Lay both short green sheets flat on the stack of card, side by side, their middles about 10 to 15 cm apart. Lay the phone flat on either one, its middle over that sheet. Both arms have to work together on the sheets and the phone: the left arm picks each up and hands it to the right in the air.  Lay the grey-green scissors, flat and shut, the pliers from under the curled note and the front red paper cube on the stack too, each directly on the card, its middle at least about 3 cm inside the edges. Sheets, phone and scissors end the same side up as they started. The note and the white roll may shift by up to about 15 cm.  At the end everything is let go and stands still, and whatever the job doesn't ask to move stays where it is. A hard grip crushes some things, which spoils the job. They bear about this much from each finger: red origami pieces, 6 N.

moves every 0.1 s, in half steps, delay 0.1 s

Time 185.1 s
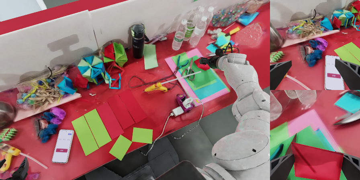C564 R614713403486577562598520498067e604631293 L385671258494559581600500508090e457659176

hold
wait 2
R500502500500500500523
R500502500500500500523
R500500500500500500514
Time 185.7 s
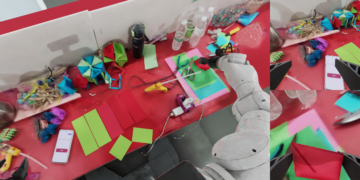C564 R614713403486577562598520498082e604631294 L385671258494559581600500508090e457659176

hold
hold
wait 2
R499482484
R500464469
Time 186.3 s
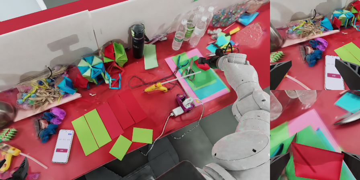C564 R614713402486577562598520498089e606630292 L385671258494559581600500508090e457659176

R501434451501496498469
R498412443504494497469
R491400457507480495481
R486400475511468492500
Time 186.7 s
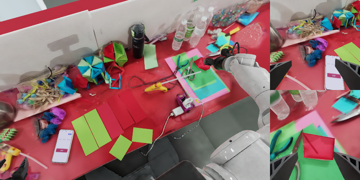C564 R614700392484577562598520501060e620623279 L385671258494559581600500508090e457659176

R475420474513464493500
R464442461513462493500
R460454452511464492500
R460454452513464493500
